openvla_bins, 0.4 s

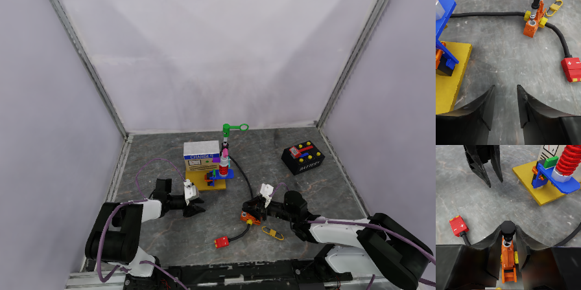R 114 246 819, -91 -13 39, 36 -71 61, 20. L -65 260 879, 94 7 34, 19 73 -66, 36. Camera 893, -2 -66 -76

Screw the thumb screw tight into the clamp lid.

129 132 132 128 128 128 0 128 128 128 128 128 128 106
